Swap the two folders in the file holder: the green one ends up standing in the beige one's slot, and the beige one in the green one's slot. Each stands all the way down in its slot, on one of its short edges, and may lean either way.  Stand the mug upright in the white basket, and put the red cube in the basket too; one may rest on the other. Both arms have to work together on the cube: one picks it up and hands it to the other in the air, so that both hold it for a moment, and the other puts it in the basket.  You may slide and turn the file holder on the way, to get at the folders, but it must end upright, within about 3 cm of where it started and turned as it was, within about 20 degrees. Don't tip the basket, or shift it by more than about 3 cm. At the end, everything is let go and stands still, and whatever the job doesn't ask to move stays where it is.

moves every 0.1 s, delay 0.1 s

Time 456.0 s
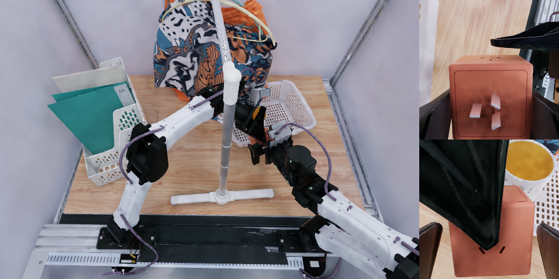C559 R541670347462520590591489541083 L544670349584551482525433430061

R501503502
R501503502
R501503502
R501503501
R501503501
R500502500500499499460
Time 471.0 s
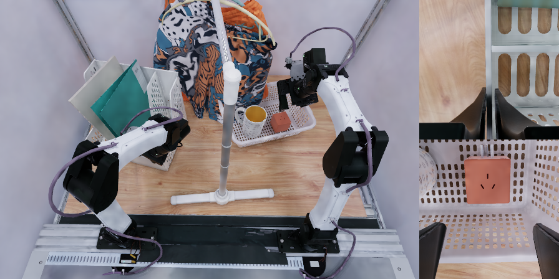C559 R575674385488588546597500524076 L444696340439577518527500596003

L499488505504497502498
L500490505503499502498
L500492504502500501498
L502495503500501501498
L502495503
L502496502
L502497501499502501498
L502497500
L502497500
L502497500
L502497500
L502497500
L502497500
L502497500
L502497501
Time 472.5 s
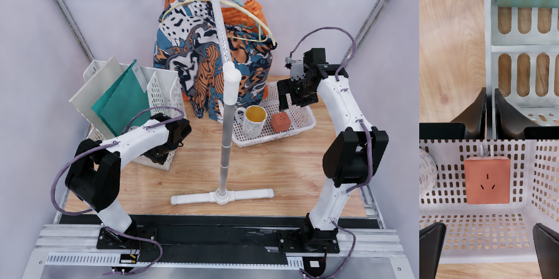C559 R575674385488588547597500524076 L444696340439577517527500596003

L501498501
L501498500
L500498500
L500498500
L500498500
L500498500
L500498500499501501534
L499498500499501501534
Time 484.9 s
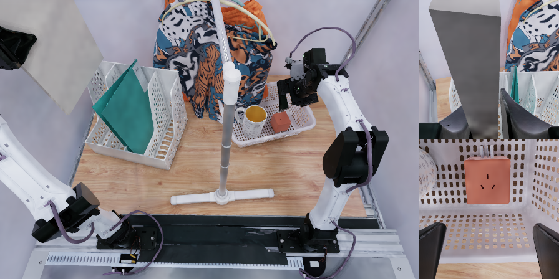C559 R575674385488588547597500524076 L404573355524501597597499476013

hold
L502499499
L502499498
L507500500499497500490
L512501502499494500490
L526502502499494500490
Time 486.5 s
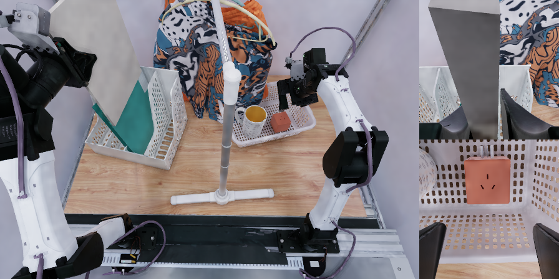C559 R575674385488588547597500524076 L431588355525502597597498475013

L502508507511501505490
L502510507510500505490
L503513509511500505490
L504523509510500505490
L505529510509501505490
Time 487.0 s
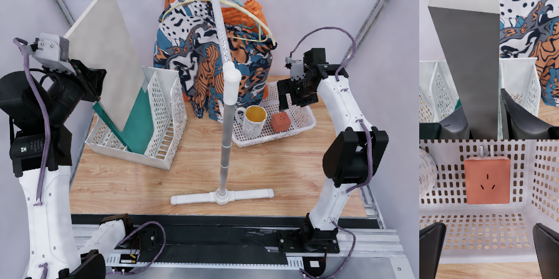C559 R575674385488588547597500524076 L432600357525499597597499475013

L504527512510500505490
L505524513511500505490
L506523512511500505490
L505522512511500505490
L504522511511500505490
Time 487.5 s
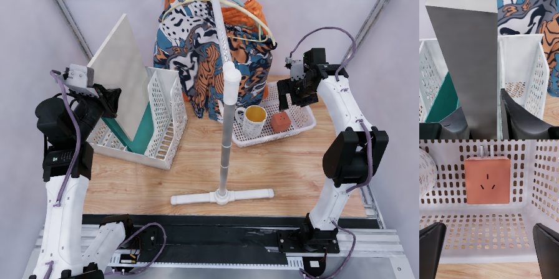C559 R575674385488588547597500524076 L434620360526498597597500474013

L503523509510499505490
L504524507510499505490
L504525505510499505490
L504525504509499506490
L504525503508498506490
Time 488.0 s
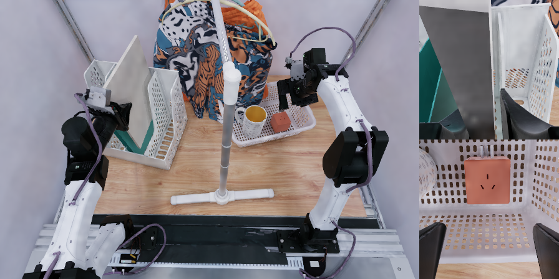C559 R575674385488588547597500524076 L436638361526498596596501474013

L503511503508498506490
L503512502508498506490
L503515502507499507490
L502510502507499506490
L503518502503499506490
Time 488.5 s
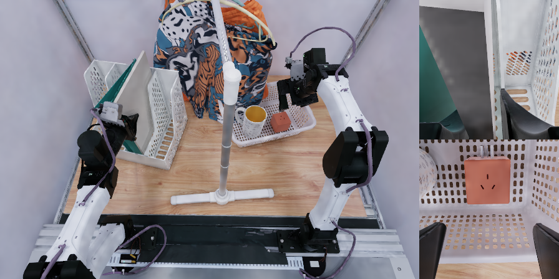C559 R575674385488588547597500524076 L437651361526498597597504474013

L504520502502500506490
L505522503501500506490
L504523503499500505490
L504516504500500504490
L503506504502501504490
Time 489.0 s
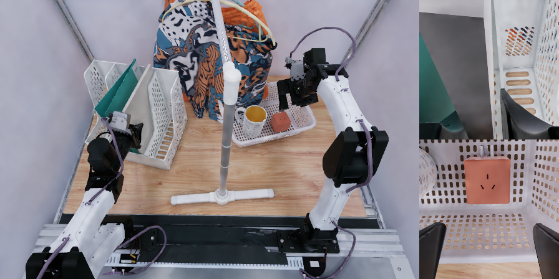C559 R575674385488588547597500524076 L438661360525502597597506474013

L502504504501501504490
L502503503500501504490
L502503503500501504490
L502503503500501504490
L502503503500501504490
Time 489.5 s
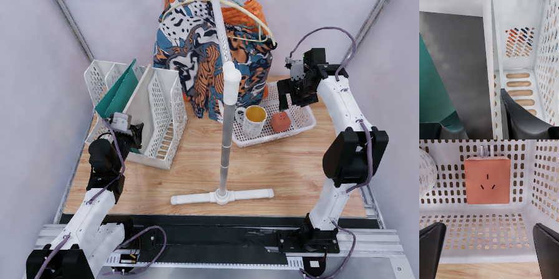C559 R575674385488588547597500524076 L438662360525501597597506475013

L502503503500501503521
L501503502500500503521
L501503501499500502519
L501502500
L500502500
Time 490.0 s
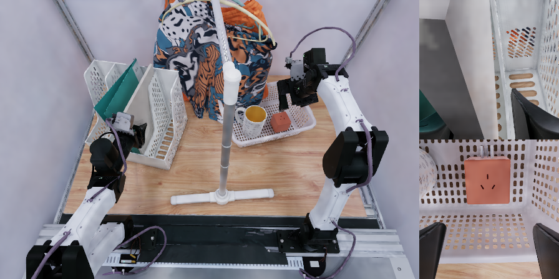C559 R575674385488588547597500524076 L439662361526501597596511474033

L500502499
L500502499
L499510486494501498500
L498517473490502499500
L497521464488502499500
L498522456489504498500
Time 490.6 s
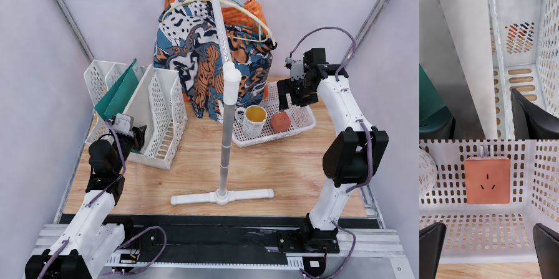C559 R575674385488588547597500524076 L438661358526502597596511474033

L499527453487505498500
L501528453487507498500
L500519459490508495500
L498514465492508493500
L488510481494507489500
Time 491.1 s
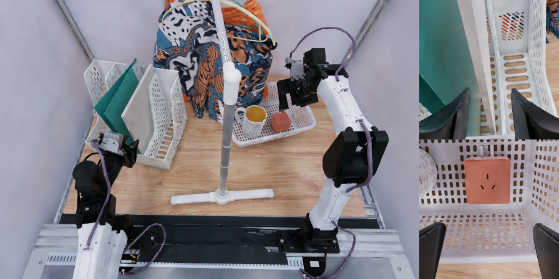C559 R575674385488588547597500524076 L435659342527501596596511473033

L486504491496507486500
L491502498497508486500
L495502501498508487527
L497502502499507489527
L494503502499504490520
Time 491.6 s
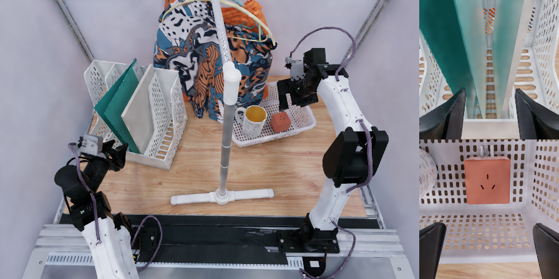C559 R575674385488588547597500524076 L426659340527502596596499473049

L491505502499502491500
L493505502499501492500
L494505501499501493500
L494505501498501494500
L493506500498500494500
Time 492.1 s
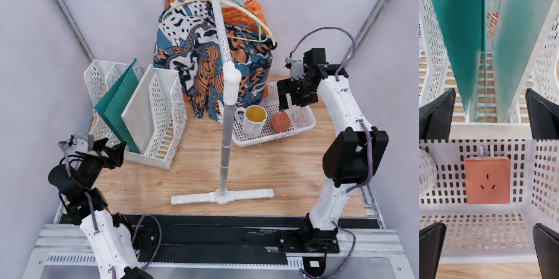C559 R575674385488588547597500524076 L422658341526500596596493474059

L493507501498500494500
L495506500498500494500
L498505500499501495500
L500506499498501496500
L501506498499501496500
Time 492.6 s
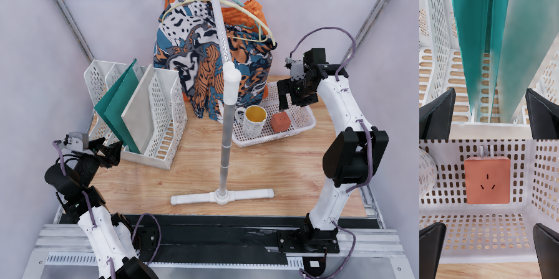C559 R575674385488588547597500524076 L419659342525500597596490475059

L501506498498501496500
L501506498498501496500
L501506498498501497500
L501506499
L500504499
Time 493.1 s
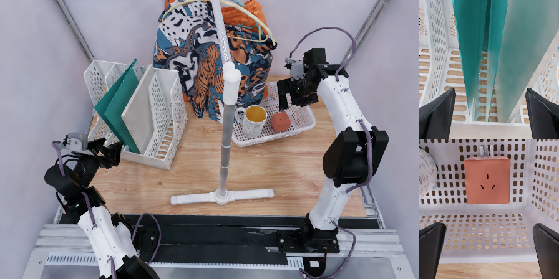C559 R575674385488588547597500524076 L419659342526500597596488475059

L500502500
hold
hold
hold
L496496514501498502500
L492493529501496504500
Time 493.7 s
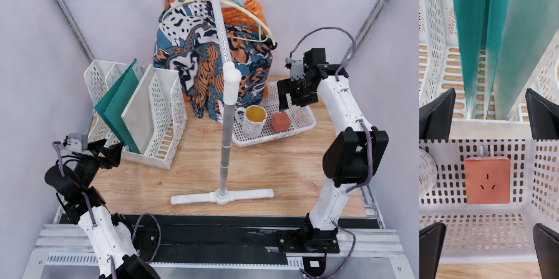C559 R575674385488588547597500524076 L419660341526500597596486474059

L490492531501495505500
L492485533503495507500
L493476531507494509500
L498472533509496509500
L502475535509498508500
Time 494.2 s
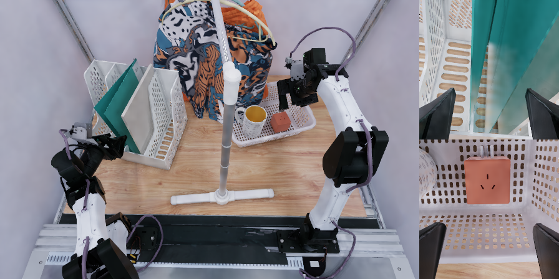C559 R575674385488588547597500524076 L420665352525507597595481476059

L501479532507498507500
L502479530507498506500
L502477525507499506500
L502478522507499506500
L499478515507499506500
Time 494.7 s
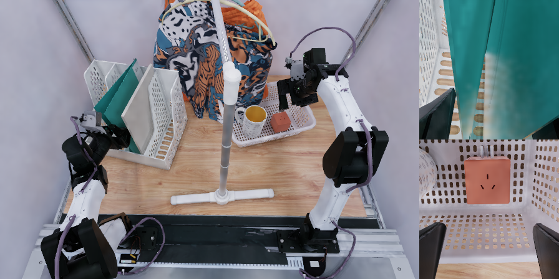C559 R575674385488588547597500524076 L423667361527509596595481475059

L498477511508499506500
L497477508508499506500
L497477507508499506500
L498478507507499506500
L498479507507499505500
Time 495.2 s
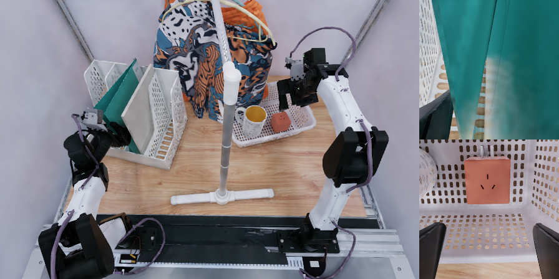C559 R575674385488588547597500524076 L423666363526508596595482475059

L498481506506499505460
L499488503504499503460
L499495501502500502460
L496498501501498501466
L498497500501499500466
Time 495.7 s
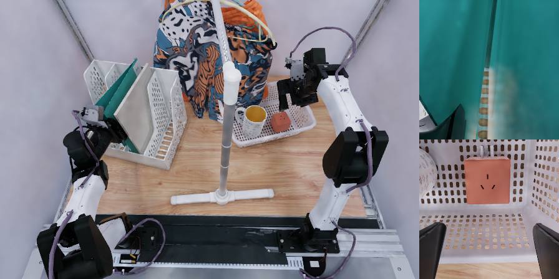C559 R575674385488588547597500524076 L424662364527504596596487473035

L498497500501499500466
L499494498497500499490
L499490495494500497490
L498472494493500497490
L497457491494500497490
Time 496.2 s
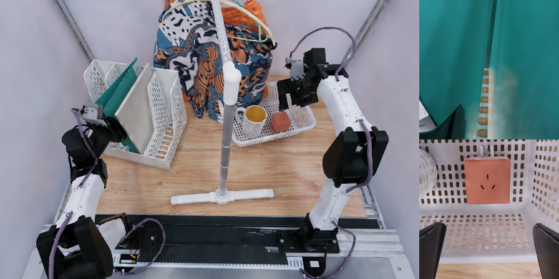C559 R575674385488588547597500524076 L424660364527507596595486474035

L496441491496500498490
L495435490497500498490
L496437489496499499490
L498441488496499499490
L501444485495499500490
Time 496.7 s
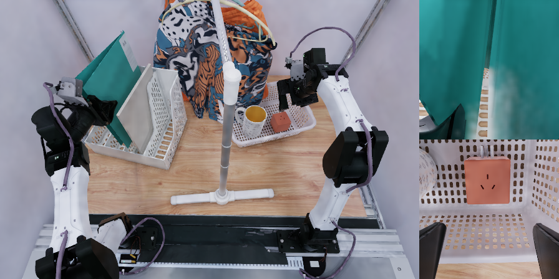C559 R575674385488588547597500524076 L421632363526505596596488474035

L504447484495499501490
L505450484494499501490
L507452484494500501490
L507452485494500501490
L508451487495500501490
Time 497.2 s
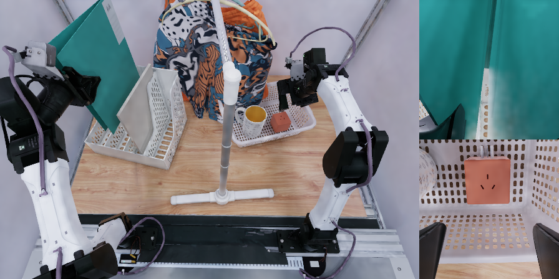C559 R575674385488588547597500524076 L422603358524502597597494476035

L507457489496501501490
L507464491497501500490
L505480495497501500490
L505489498498502499490
L503500500497502499490
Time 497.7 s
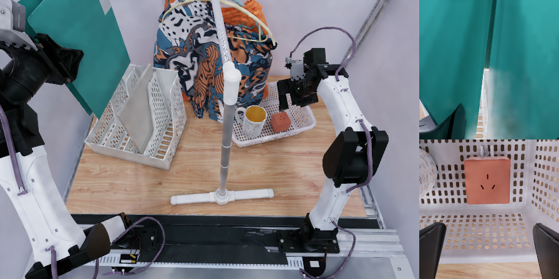C559 R575674385488588547597500524076 L423581354522500597597500478035

L503505502497502498490
L503505501497502498490
L504504501498502499490
L503504501
L504503501
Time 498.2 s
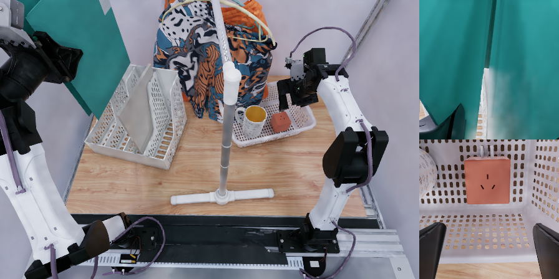C559 R575674385488588547597500524076 L423581354522501597598499478035

L503502501
L503502501
L501502501
hold
hold
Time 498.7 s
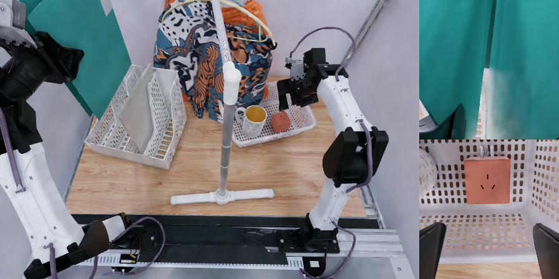C559 R575674385488588547597500524076 L423582354523502597597499477035

hold
L496499501500505499490
L491497502501509499490
L478497505501510499490
L467495508502509499490
L464491509505508500490
L465489508507507500490
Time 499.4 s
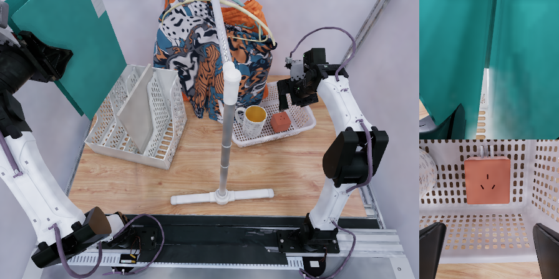C559 R575674385488588547597500524076 L414583357527503596596497473035

L478489504507507501490
L486503502507505500490
L489521502505503497490
L486536503504500494490
L487538502504498494490
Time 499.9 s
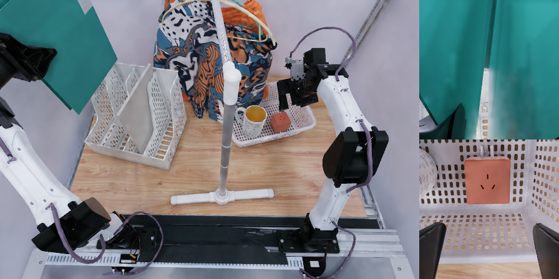C559 R575674385488588547597500524076 L404587360532497595595497468035

L491534501506497496490
L497517498506498499490
L499517498507498499490
L499521500507498499490
L499535501506498497490
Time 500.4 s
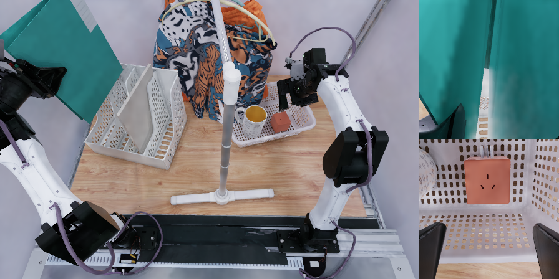C559 R575674385488588547597500524076 L402601361532493595594493468035

L498541504505497496490
L497539505505497496490
L498536505506496497490
L499535504506497498490
L499535504506496498490
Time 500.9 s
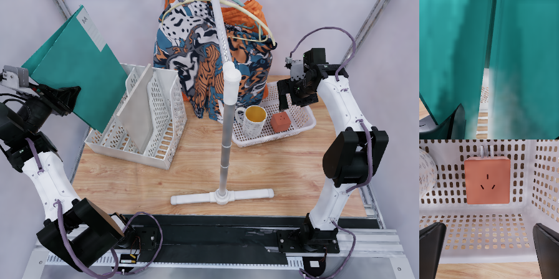C559 R575674385488588547597500524076 L402620363532490594594489467035

L499523503505496499490
L498525504503496499490
L497529505501496499490
L495529505500496498490
L494539507498496497490
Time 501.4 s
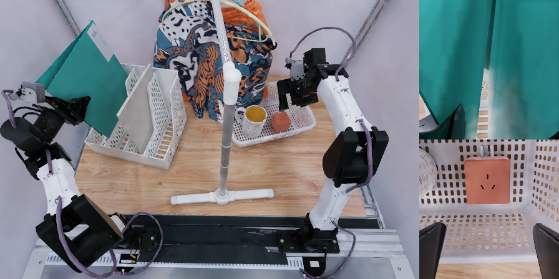C559 R575674385488588547597500524076 L403631364532488594594491467035

L494541508497496498490
L495535507498496500490
L495538507496496500490
L495537506496496502490
L495535505496496502490
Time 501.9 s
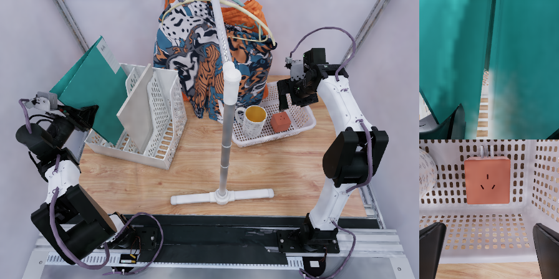C559 R575674385488588547597500524076 L403644366532491594594487467035

L496535505495497501490
L497531504495497500490
L497528504496497500490
L498526503496498500490
L498524502496498500490
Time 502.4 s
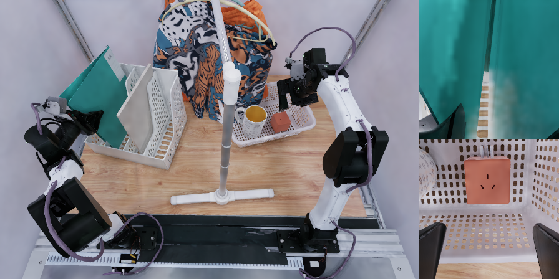C559 R575674385488588547597500524076 L403653368532497595594487468035

L498520501497498500490
L499517500497498500490
L500517499497498499490
L499518499497498499490
L500520499496498498490
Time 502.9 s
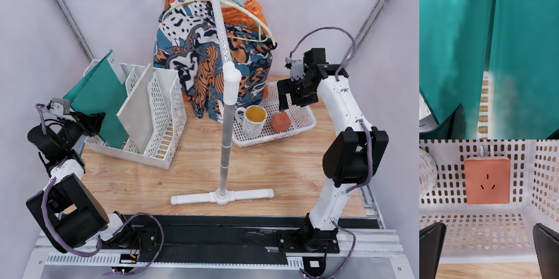C559 R575674385488588547597500524076 L403657369532499595594487468035

L499519499496498498490
L499515499497498498490
L499512498498498499490
L500512498498498499490
L500511498498498499490
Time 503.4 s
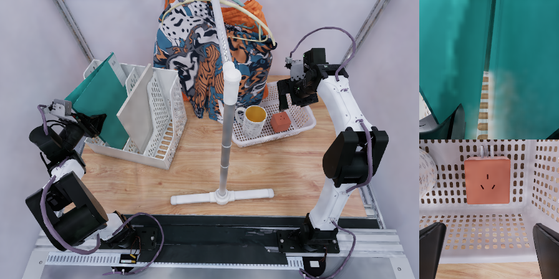C559 R575674385488588547597500524076 L403659369532500595594486468035

L500511498498498499490
L500509499
L499505499499498499522
L499502500500499500522
L499500500500499500521
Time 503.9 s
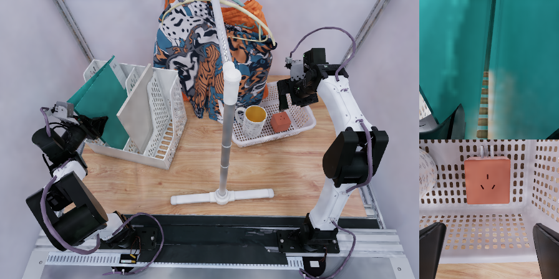C559 R575674385488588547597500524076 L403662368531501595594485470044

hold
L501504499
L501504499
L501504499
L501503499
L501503499
L501503499
L501502499
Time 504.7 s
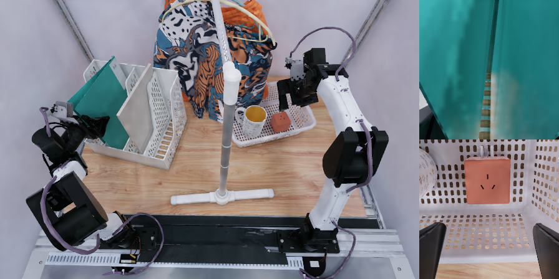C559 R575674385488588547597500524076 L402661369530501595594485470056

hold
hold
hold
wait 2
L499501485499502500500
L499503470497505500500
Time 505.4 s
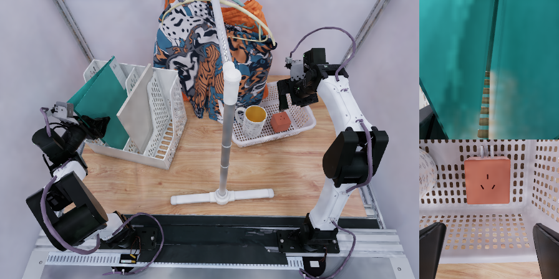C559 R575674385488588547597500524076 L403662368530502595594484471056

L500504464497506500500
L496502459497506500500
L496504458496505499500
L494507456495505497500
L497510459492498495500
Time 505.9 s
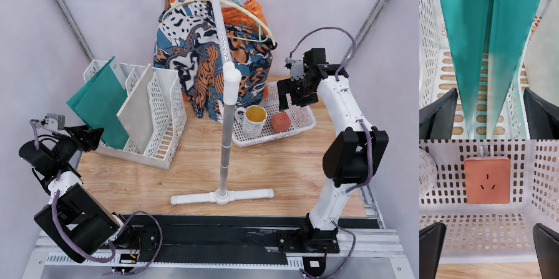C559 R575674385488588547597500524076 L399663355530505595594483471056

L501513463489493492500
L510517474486488489500
L514520482485484488500
L513525488483480486500
L512527491482477485500
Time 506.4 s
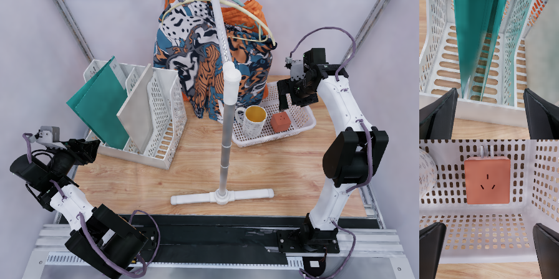C559 R575674385488588547597500524076 L400664344519513597596477484056

L512525491482474485489
L513524490483472485489
L513523489484472485492
L511521489485472486500
L508521489485472486500
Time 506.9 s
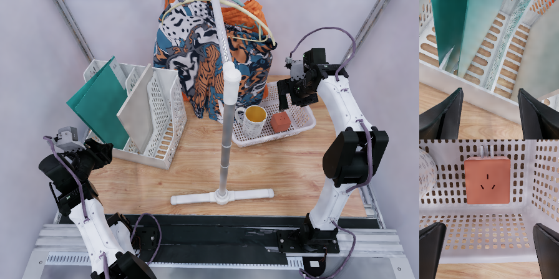C559 R575674385488588547597500524076 L410669341499527596594468510045

L507519489486472487500
L506517490487472488500
L505511490489471489500
L504505491491471491500
L503498493494470492500
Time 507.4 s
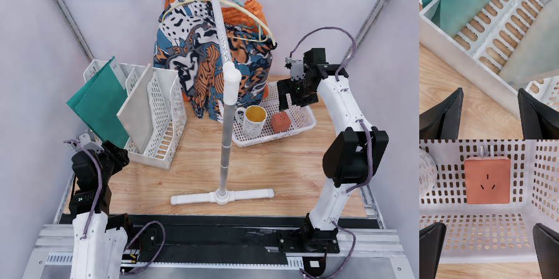C559 R575674385488588547597500524076 L420678338485545588586462534045

L509495494494469495500
L516497495492468497500
L511496496494471499500
L508496497494472503500
L506495497495473505500
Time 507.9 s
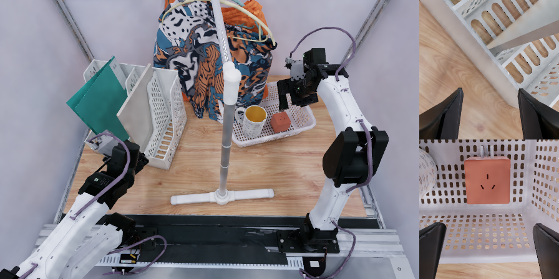C559 R575674385488588547597500524076 L433682335471560574577468556045

L514493498494476507500
L518493500493477507500
L513497501491475508500
L510497502490474507500
L503492501496479505500
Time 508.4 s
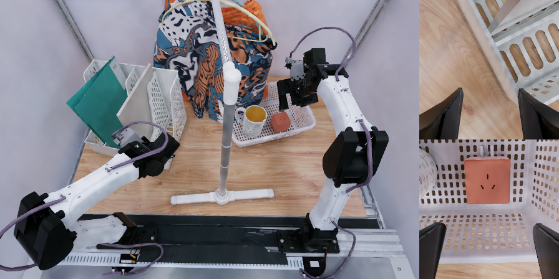C559 R575674385488588547597500524076 L442685335451568554565487575045

L500492502495479505500
L498495501493478505500
L499494502494482504500
L500497503495485503500
L495497500496487502500
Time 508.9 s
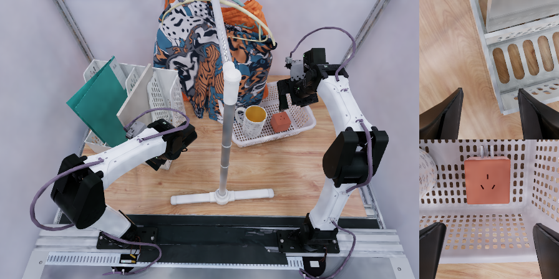C559 R575674385488588547597500524076 L447685338439570538548495587045

L496495503496488502500
L497497505496489502500
L497497503496491502500
L497496503497492502500
L497496505498494502500
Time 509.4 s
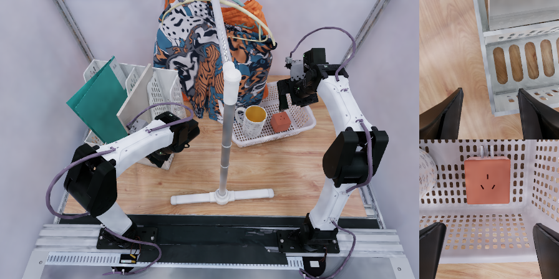C559 R575674385488588547597500524076 L448686340435571529540499592045

L497496504499495502500
L495496502499496503500
L495495500499496503500
L495495500499496502500
L495495500499496502500
